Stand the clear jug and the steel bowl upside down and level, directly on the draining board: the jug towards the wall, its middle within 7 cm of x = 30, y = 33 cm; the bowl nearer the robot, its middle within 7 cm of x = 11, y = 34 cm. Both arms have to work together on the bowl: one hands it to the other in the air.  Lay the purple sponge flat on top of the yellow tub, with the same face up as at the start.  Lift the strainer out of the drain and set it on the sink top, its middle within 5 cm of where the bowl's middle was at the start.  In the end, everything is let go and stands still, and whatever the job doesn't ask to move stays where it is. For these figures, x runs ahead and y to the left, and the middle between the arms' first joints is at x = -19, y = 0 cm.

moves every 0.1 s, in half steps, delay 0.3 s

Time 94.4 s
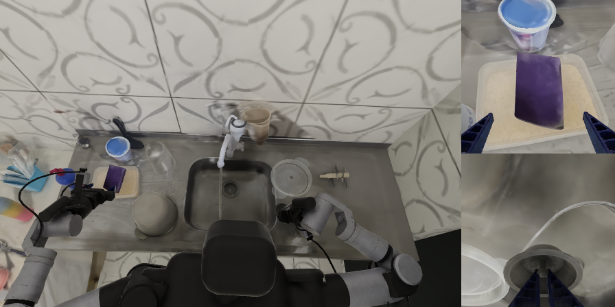C561 R557764323486596524414500450010e618701260 L373751351507564577600500491091e374688234

R525506483500504500491
R527504484
R527504484
R521504485e501508472
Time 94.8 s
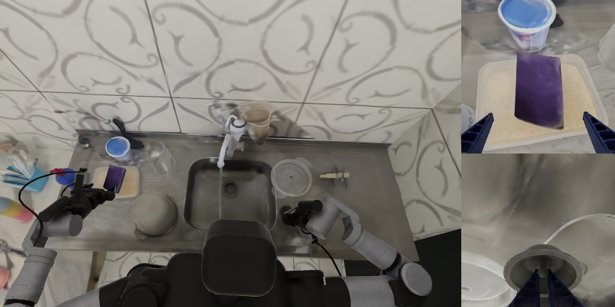C561 R561765321487596524413500451010e620697253 L373751351507564577600500491091e374688234

R520504487499502502491
R522506488
R526508485498504499491
R526506485
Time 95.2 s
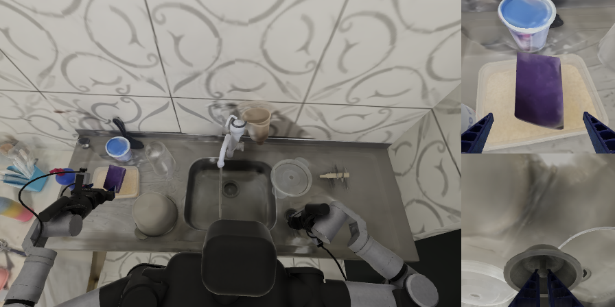C561 R566766318487596525413501451010e620697246 L373751351507564577600500491091e374688234

R526506485500504500491
R526506485
R526506485
R517504492
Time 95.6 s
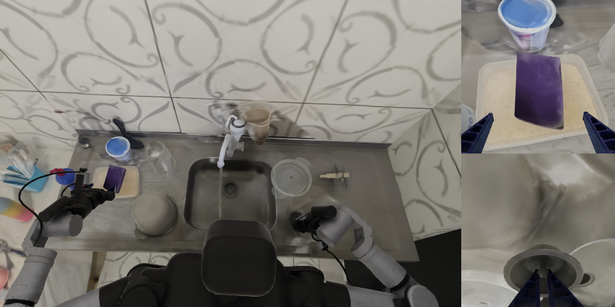C561 R571767315488596524412501453010e620700240 L373751351507564577600500491092e374688234

R515508491
R519514488
R525518487499504502491
R523516489
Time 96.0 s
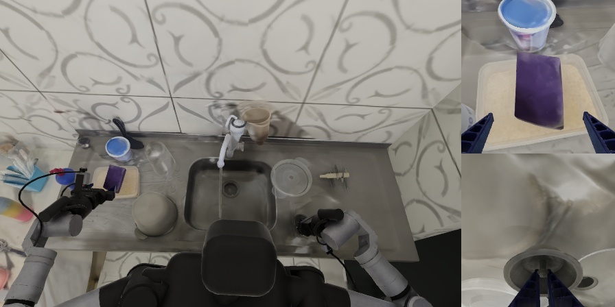C561 R575768312488596525412501453010e618703234 L373751351507564577600500491092e374688234

R523516489
R513510494
R509514496
R508522498500502500491
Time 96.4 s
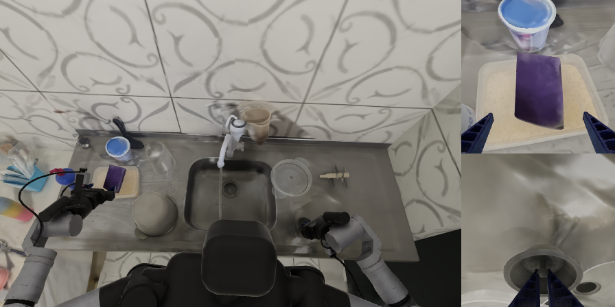C561 R579771310487596524411500454010e617706229 L373751351507564577600500491092e374688234

R508530495
R506530494
R506522494
R502518497
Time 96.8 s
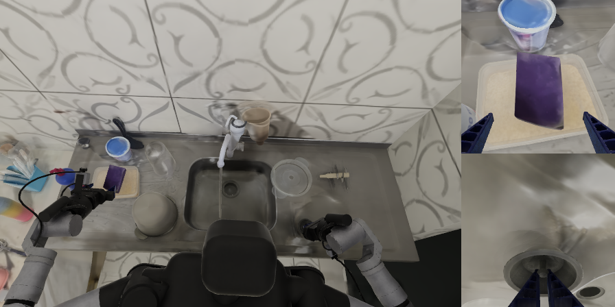C561 R581775309488596525411500455010e616707226 L373751351507564577600500491092e374688234

R500518500
R500512500
hold
R501500503500502500517
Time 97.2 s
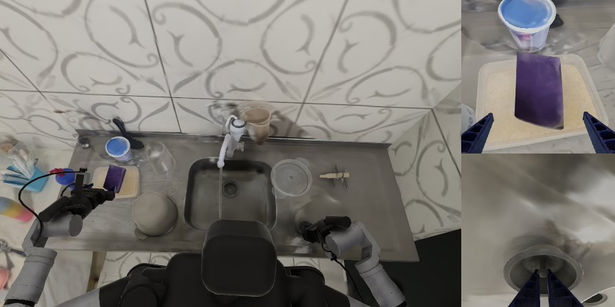C561 R582779308488596524411500455010e615709225 L373751351507564577600500491092e374688234

R501500503500502500517
R500500500500500500513
hold
hold
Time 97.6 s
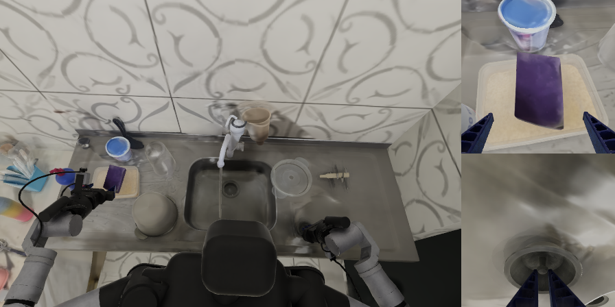C561 R582780308488596524411500455018e615709225 L373751351507564577600500491092e374688234

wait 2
R505466492
R508432484
R511418483
R512418481
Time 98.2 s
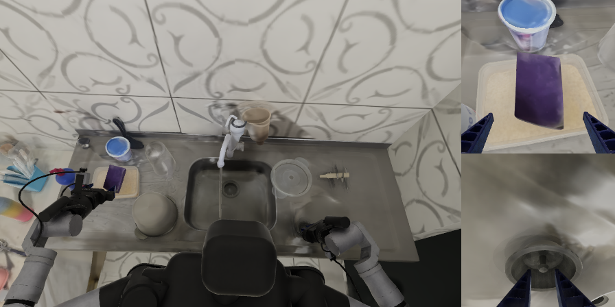C561 R582779308487596524410499455025e615709225 L373751351507564577600500491092e374688234

R509452489
R506484499
hold
hold
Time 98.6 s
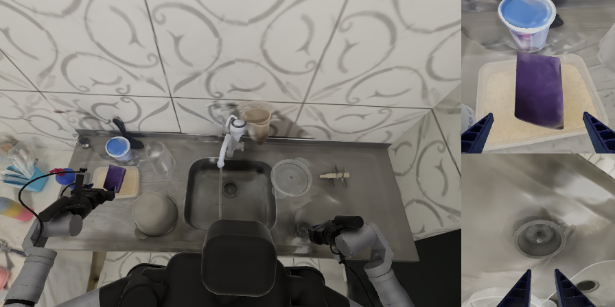C561 R584764304487596524410499455025e615705222 L373751351507564577600500491092e374688234

hold
hold
hold
hold
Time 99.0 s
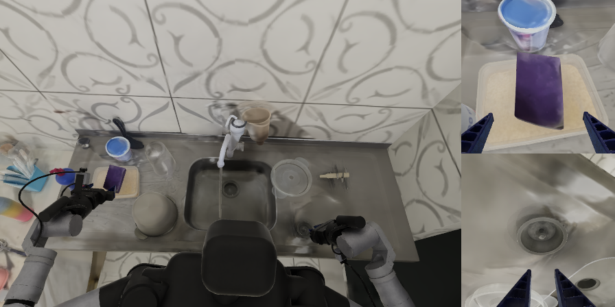C561 R585763304488596524410500456025e614705221 L373751351507564577600500491092e374688234

hold
hold
hold
hold
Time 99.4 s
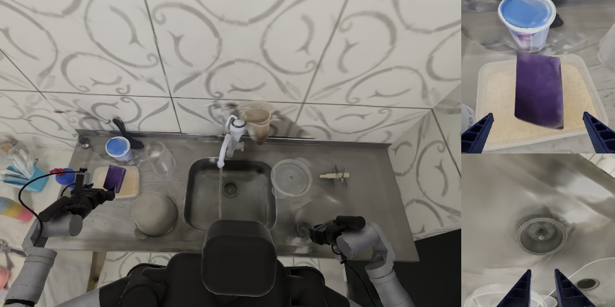C561 R584763304488596524411500455025e614705221 L373751351507564577600500491092e374688234

hold
hold
hold
hold
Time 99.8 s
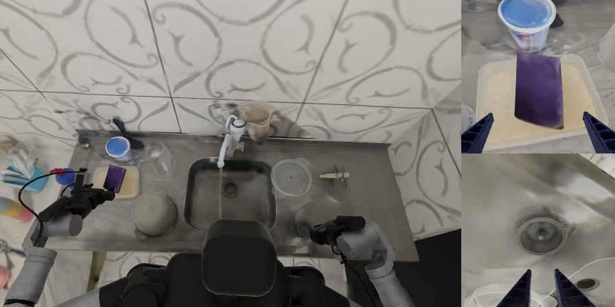C561 R584763304488596524411500455025e614705221 L373751351507564577600500491092e374688234

done
